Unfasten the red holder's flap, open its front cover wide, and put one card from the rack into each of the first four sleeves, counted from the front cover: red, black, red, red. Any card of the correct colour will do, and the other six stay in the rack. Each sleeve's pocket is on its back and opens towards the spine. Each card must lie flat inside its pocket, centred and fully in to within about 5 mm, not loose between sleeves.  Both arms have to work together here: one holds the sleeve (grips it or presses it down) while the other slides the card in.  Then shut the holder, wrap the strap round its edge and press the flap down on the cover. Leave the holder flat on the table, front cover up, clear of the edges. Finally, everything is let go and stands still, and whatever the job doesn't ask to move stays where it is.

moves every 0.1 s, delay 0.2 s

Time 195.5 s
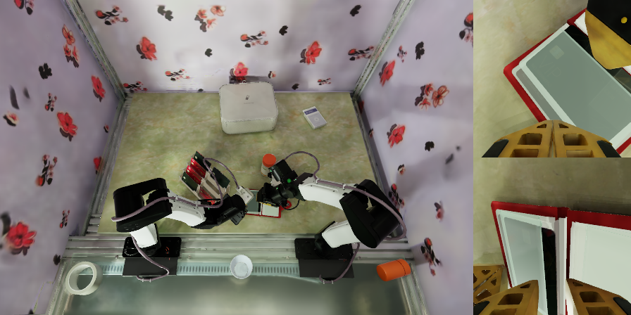C559 R521737338448585505584553489018 L505739337551570550568503427000

R505502498 L501501502
R505502498 L501501502
R504502498 L501501502
R503501499 L501501502
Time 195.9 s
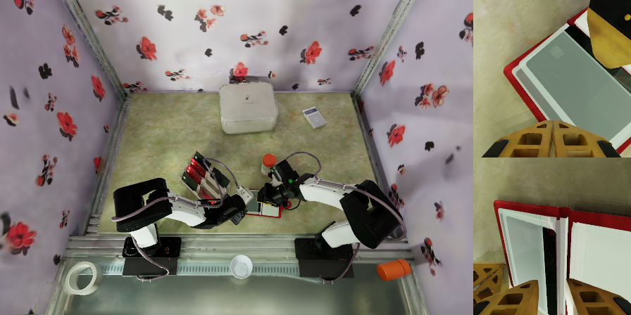C559 R521736338446584506584554490018 L505739337551570550568503427000

R503502499 L501501502
R503502499 L501501502
R503501499 L501501502
R503502499 L501501502
R502502499 L501501502
R502501499 L501501502
R502501499 L501501502
R502501499 L501501502
R502502499 L501501502
R502502499 L501501502
R501501499 L501501502
R501501499 L501501502
R499503500 L502503502501501500500
R497504500 L503506502501501501500
R494504500499500497500 L503506502
R491505501499500496500 L503506501
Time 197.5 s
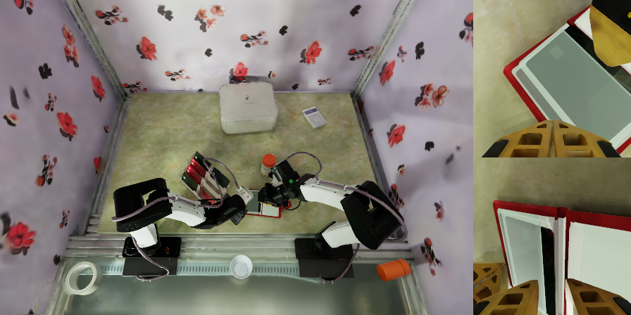C559 R521736338447584506584554490018 L505739337551570550568503427000

R492505502499500496500 L500506500
R491505502499500496500 L499506500
R490504501499500496500 L499506499
R491504500499500497500 L499506499
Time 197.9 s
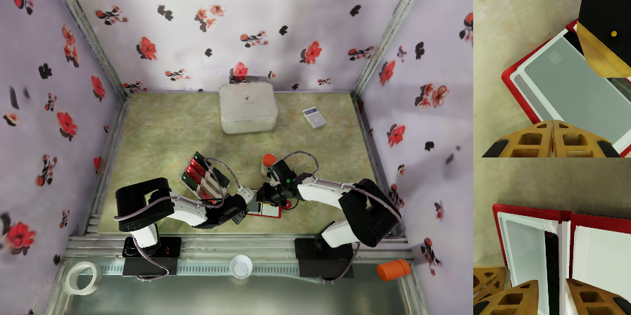C559 R520737338450586507586551489017 L506739338551569551569503427000

R490503500498499497500 L498506500
R489503500498499497500 L499506499
R489503500498499498500 L499506499
R491502499 L498506500
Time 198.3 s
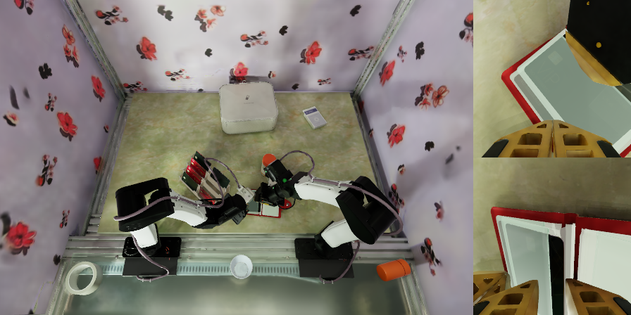C559 R519737339454588507588547488017 L506739338551569551569503427000

R492501499 L498506500
R492501499 L499506499
R492501499 L499506499
R492501499 L499506499
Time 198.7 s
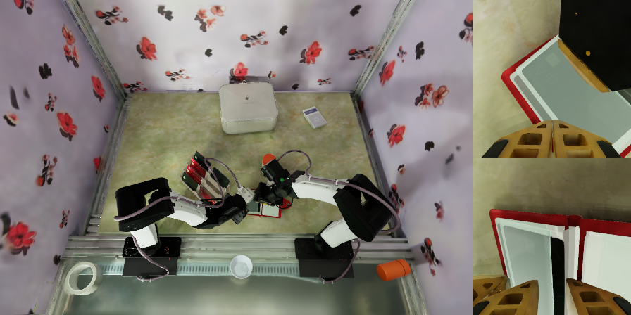C559 R518738339456589507589545488017 L506739338551569551569503427000

R493501499 L499506499
R493500499 L498506500
R493500499 L498506500
R493500499 L498506499
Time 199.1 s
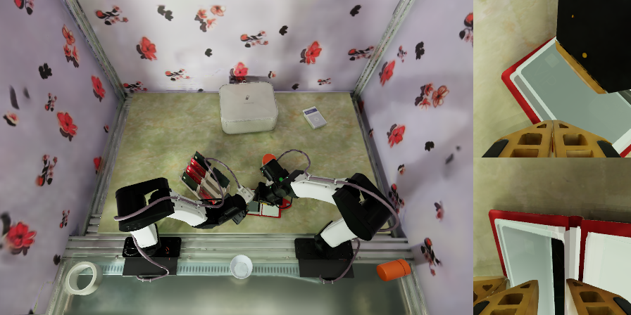C559 R518738339457590506589544488017 L506739338551569551569503427000

R493500499 L499506499
R493500499 L498506499
R493500499 L498506499
R493500499 L498506500
R493500499 L499506499
R494500499 L499506499
R499499498 L498506499
R504498497 L498506500
R503490494499499502500 L499496500501500498500
R502483490499498501500 L499487499502500495500
R505469488 L501484492501503497500
R505456492501498503500 L503481485499505499500
R501449497502498505500 L506479482498507500500
R491443508505495506508 L512474480498509498500
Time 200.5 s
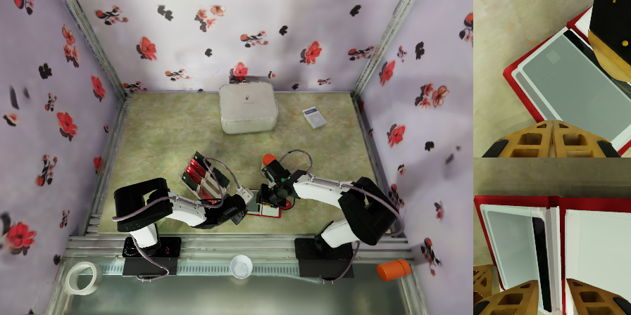C559 R522736335461592503591539486017 L504739337550571550568503427000

R485442512506492504508 L518469478498510497500
R484446514506490503500 L522465480499510495500
R476451514507486501500 L526461481500510493500
R470458513507484499500 L529458482500510491500
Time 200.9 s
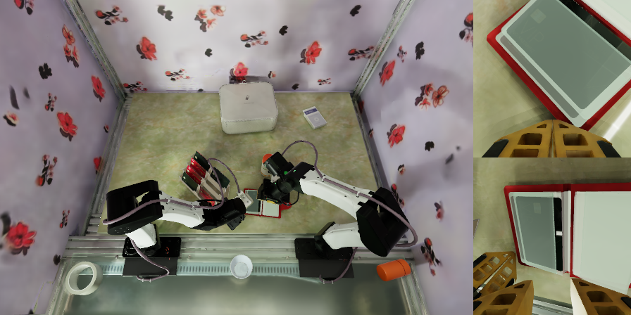C559 R522722336462593503592538488025 L501740330544580541562506422000

R466464511507482498500 L531455484501510490500
R461464508508482499508 L533455492503507487500
R459464506508482499508 L534456500505504484500
R459465505508483499500 L533458505506502482500
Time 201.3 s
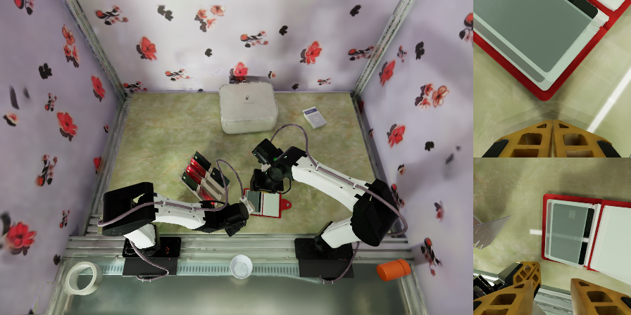C559 R514711340469595502595531503029 L500740322539587531554506416000

R456470502508483499500 L535458507507502481500
R455474500507483498500 L537456508507502479500
R455478499507483498500 L538456508507502479500
R453484499507483498508 L536459508507501480500
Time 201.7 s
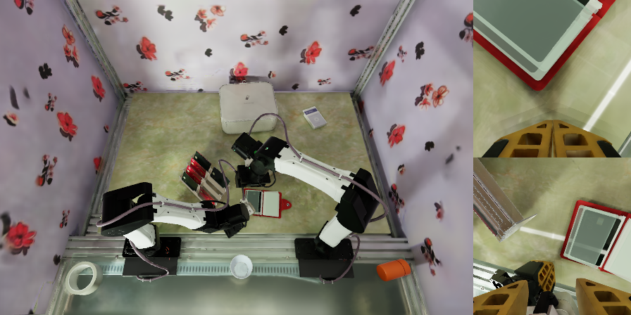C559 R502704340476597502595523520033 L499739321537588530553506416000

R453489498507483498508 L531467507506501483500
R454492498506484499500 L523479506504500487500
R453498498506483499500 L515487506503499491500
R454502498507483499500 L511491505503499493500
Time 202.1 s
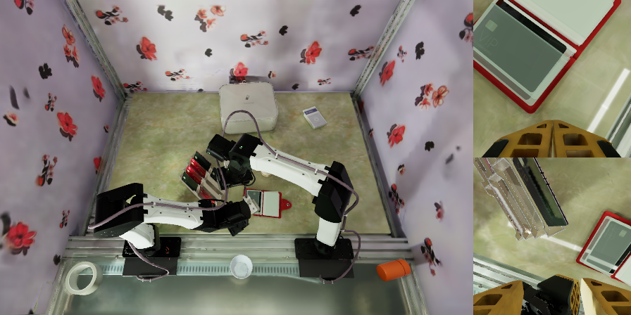C559 R490703340483598503593515534040 L505732321547583531552503415000

R455505499506483499500 L508493504502499495500
R456511498506483499500 L505495504502499497500
R458515499506483499500 L502498503
R461517499506483499500
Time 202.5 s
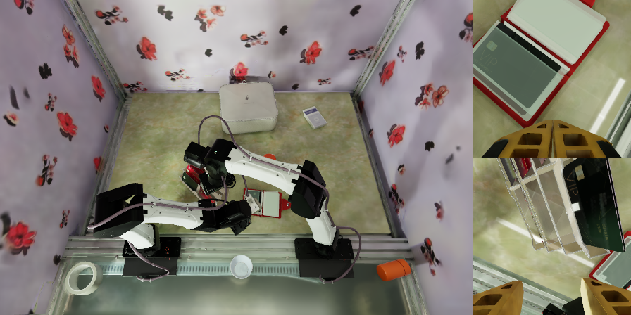C559 R477708339491599506587505550040 L508730322552579533552501415000

R470519502505484499500
R479517504505485500500
R486514506504487502500
R485511506504489503500
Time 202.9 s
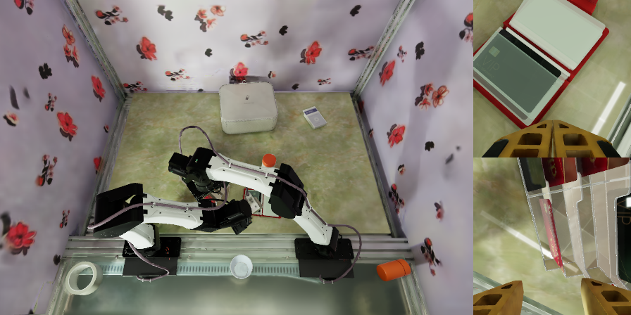C559 R470716338497600509580497560040 L509729323553578534553501415000

R484512505503490504500
R482512505503491505500
R482511504502492506500
R481510503501494506500
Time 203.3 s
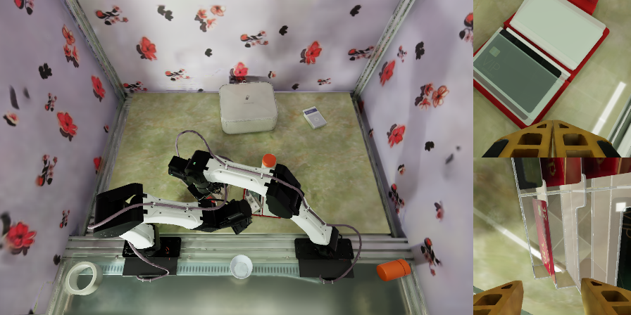C559 R472720340502599511574491567040 L509729323553578534553501415000

R481510502500495506500
R481511502500496506500
R482509501500497506500
R482506501500497506500
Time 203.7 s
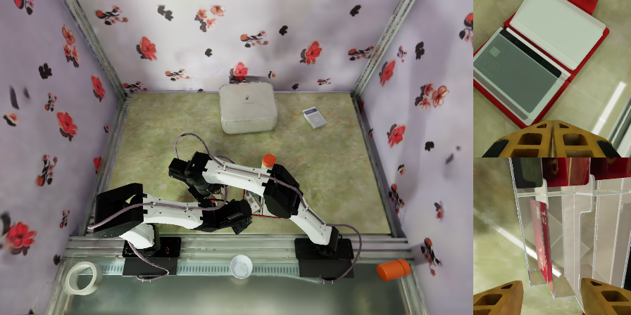C559 R472723340503599511572490569040 L509729323553578534553501415000

R482504501500497507500
R482503501500497507500
R482501501500497507500
R482501501500497507500
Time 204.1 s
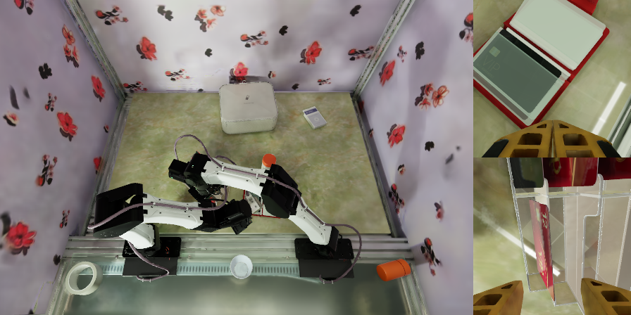C559 R472724340504599511572489569040 L509729323553578534553501415000

R482501501500497507500
R483500501500497507500
R485498500500498506500
R489497499500499505500
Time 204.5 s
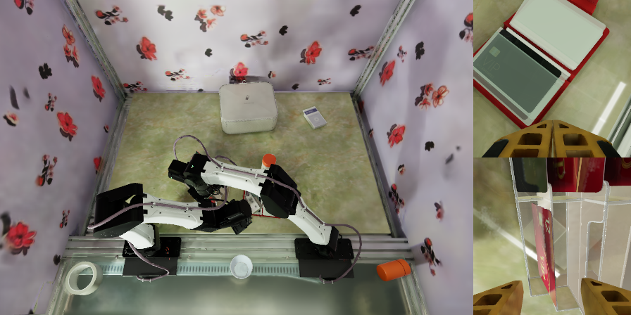C559 R470725340502599512571490570040 L509729323553578534553501415000

R492497498499500504500
R495497499
R498497499
R500497500
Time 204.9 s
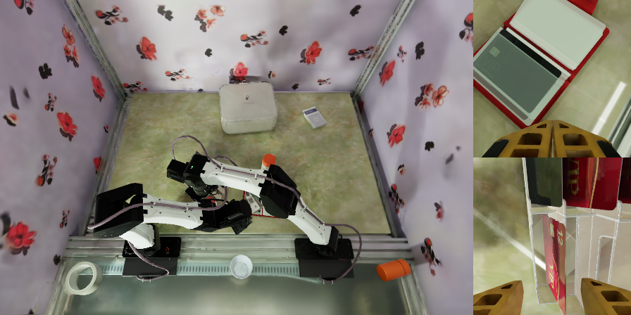C559 R468725340498599512570493571040 L509729323553578534553501415000

R501498500
R501498501
R501498501
R501498501
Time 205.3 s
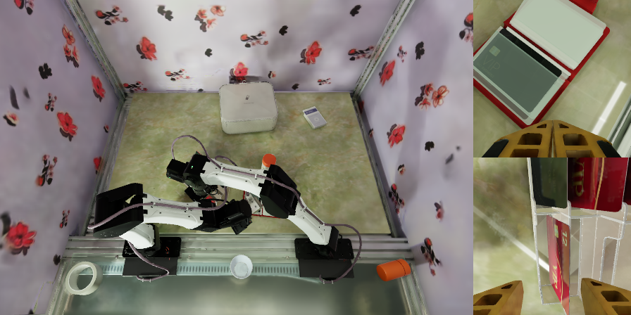C559 R467725340498599511571494571040 L508729323552578534553501415000

R501498501
R501498501
R501498501
R501498501
hold
R501503500500500499500
R502507500500500498500
R502507500
R502511500499500497500
R503513500499500496500
R503515500499500496500
R504516500499500495481
R504516500499500495481
R504517500499500495478
R505517499499500495488
R505515499499500495484
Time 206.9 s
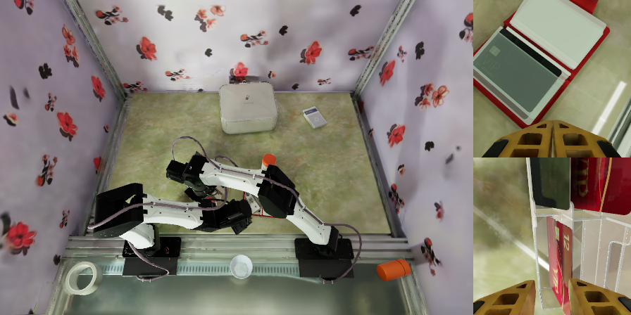C559 R467727340499599511570493571016 L508729323552578534553501415000

R505514499499500496490
R504512499499500496500
R504511499499500497500
R504511499499500497500
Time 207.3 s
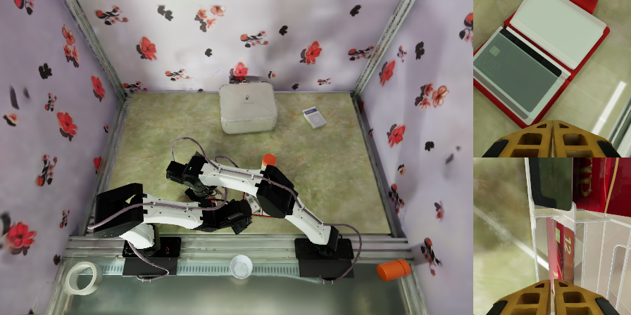C559 R467728340500599510570493571000 L508729323552578534553501415000

R504511499499500497500
R504511499499500497500
R504509500
R503505500
R503504500
R503504499
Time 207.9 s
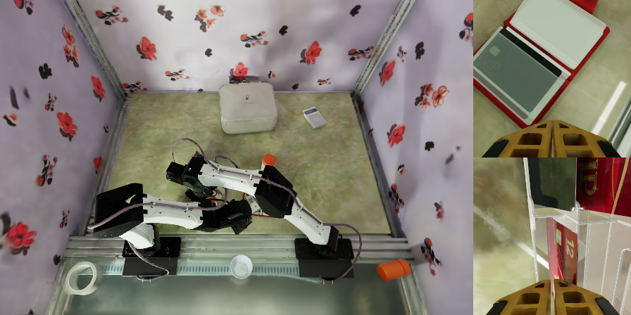C559 R467730340501600510570492571000 L508729323552578534553501415000

R503504499
R503504499
R503503500
R502502500
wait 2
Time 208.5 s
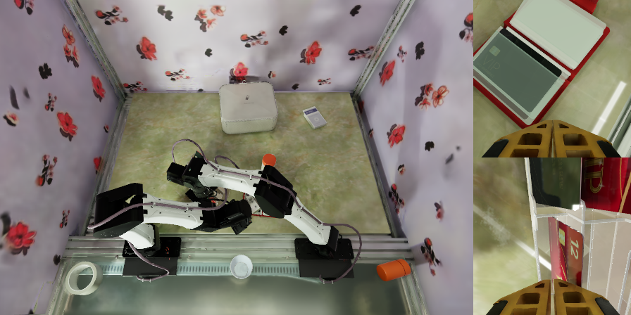C559 R468731340502600509570492571000 L508729323552578534553501415000

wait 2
R499489501501500502500
R498478501502500505500
R497469502503500507500
R496461502504500509500
R496461502504500509500
R495462502504500509500
R499466506504500508520
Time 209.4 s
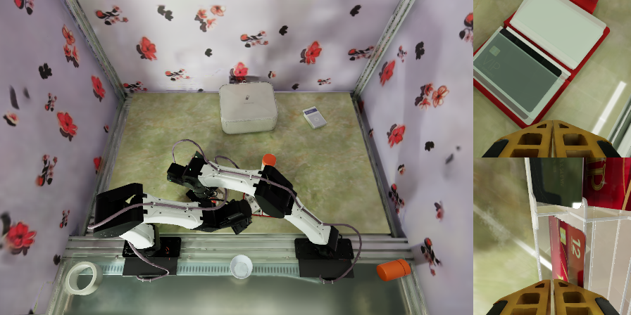C559 R468730339502600509570492571000 L508729323552578534553501415000

R503470508503499507520
R505474509503499506514
R501478508503499506500
R498483508503499506518
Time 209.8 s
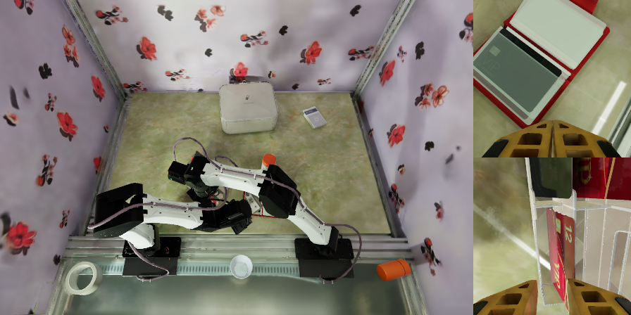C559 R470727339501600510570493571019 L508729323552578534553501415000

R495485507503499506518
R494484506503499506510
R494485506503499505500
R494488506502499505500
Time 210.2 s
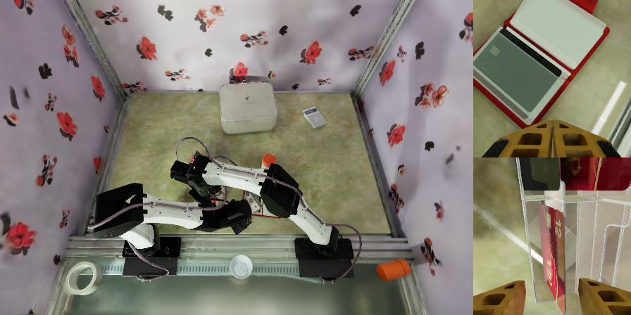C559 R471728340502600509570492571037 L508729323552578534553501415000

R494489506502499504500
R494488506502500504500
R494488506502500505500
R494488506502500505500
R494488506502500504500
R494488505502500504500
R494488505502500504500
R494489504502500504500
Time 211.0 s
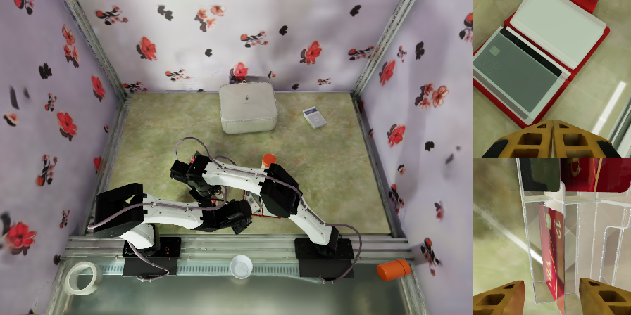C559 R471728340502600510569492572038 L508729323552578534553501415000

R494489504502500504500
R496491503502500503500
R497492502502500503500
R498493501
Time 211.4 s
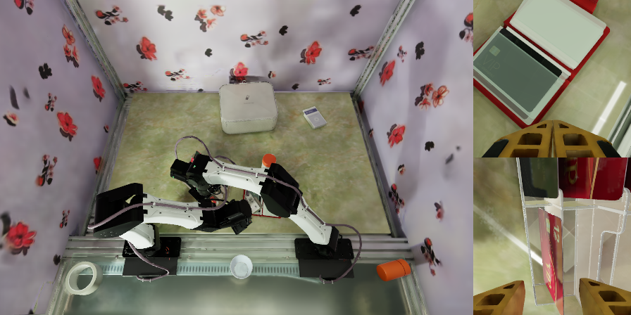C559 R470727341500599510569493572038 L508729323552578534553501415000

R499495501
hold
R501503499
R501503499
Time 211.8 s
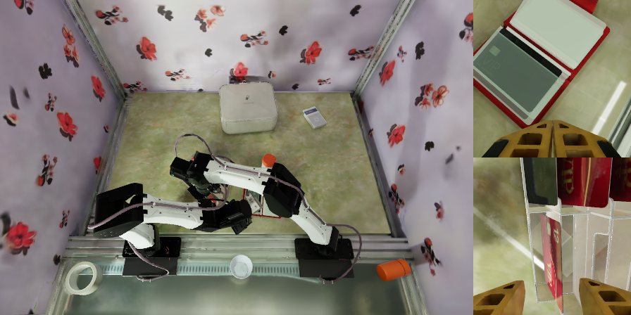C559 R469724341497599512570493571038 L508729323552578534553501415000

R501504499
R501503499
R502503499
R502503499
R501503499
R502503499
R502503499
R502509498499500498500
R503513498498500497500
R502513499498500497500
R502515499498500496500
R502518498498500495500
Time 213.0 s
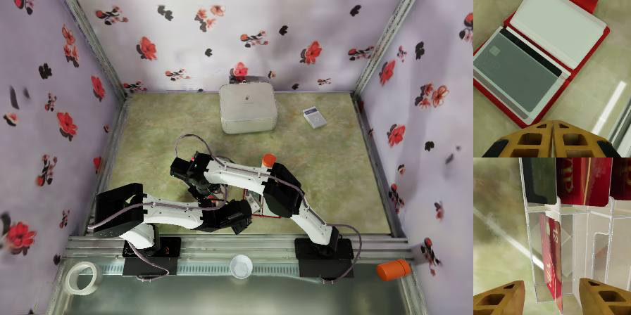C559 R470725341497599512570493571038 L508729323552578534553501415000

R503519498498500495500
R503521498498500495494
R503522498498500494494
R503523498497500494495
R503523498497500494500
R503521498498500495488
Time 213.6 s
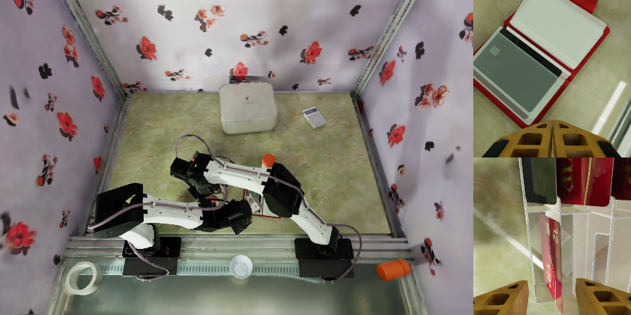C559 R470726341498599512570493571032 L508729323552578534553501415000

R503519498498500495489
R503519498498500495483
R503519498498500495489
R503519498498500495486
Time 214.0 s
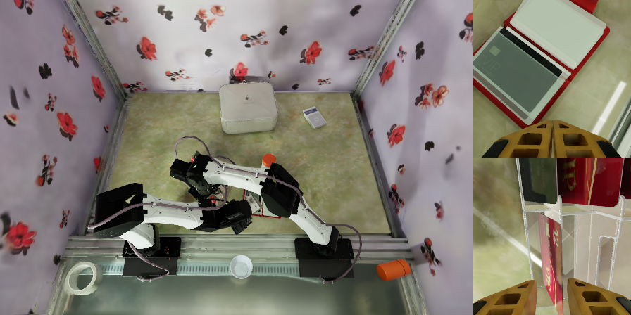C559 R470727341499599511570492571017 L508729323552578534553501415000

R503519498498500495492
R503519498498500495500
R503518498498500495500
R503518498498500496500
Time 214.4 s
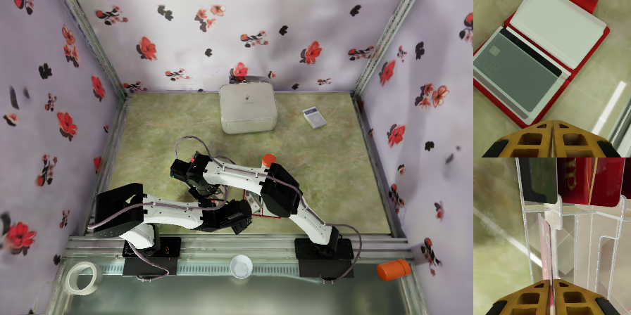C559 R470727341499599511570492571000 L508729323552578534553501415000

R503518499498500496500
R503518498498500496500
R503518498498500496500
R503518498498500496500
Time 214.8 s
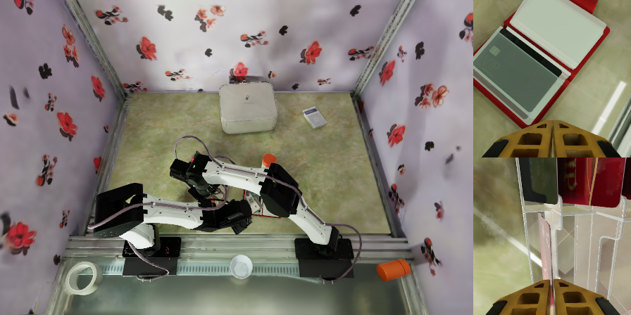C559 R470727341500599511569492572000 L508729323552578534553501415000

R503518498498500496500
R503517498498500496500
R503517498498500496500
R503518498498500496500
R503518498498500496500
R503517498498500496500
R503517498498500496500
R503518498498500496500
R503518498498500496500
R503517498498500496500
R503518498498500496500
R502512498499500498514
R501506499499500499510
R501508498499499499508
R500502497
R499501497500499500500
R500501498
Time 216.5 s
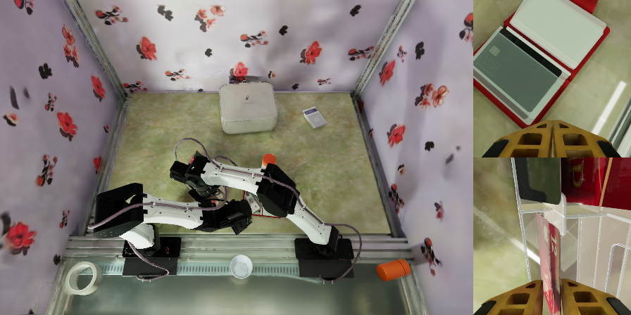C559 R470731341502599510569491572011 L508729323552578534553501415000

R500501499
hold
hold
hold
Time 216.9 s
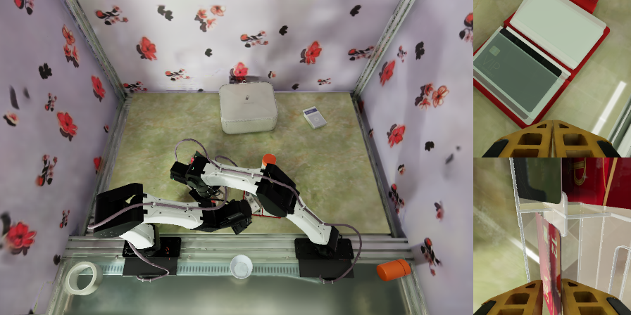C559 R471731341503599510569491572011 L508729323552578534553501415000

R500500500500500500489
R500500500500500500489
hold
R502500499
hold
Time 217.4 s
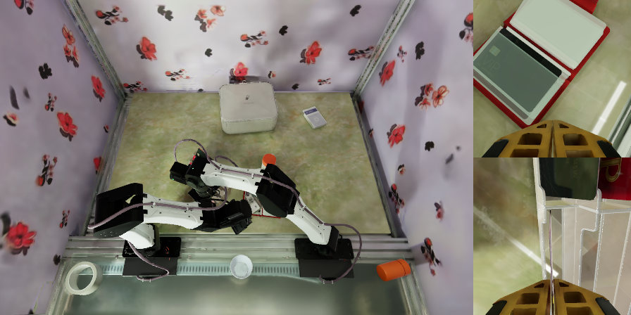C559 R470731341502599510569491572000 L508729323552578534553501415000

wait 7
R500499498
R498498496500499500500
R496498494
R495497494500498501500
R494497492
R492497491
R492497491
R493497492
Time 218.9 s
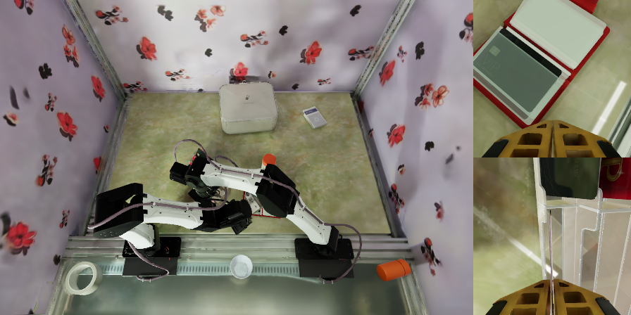C559 R470731341502599511568491572000 L508729323552578534553501415000

R493497493
R493497493
R493497493
R493497493
R493497493
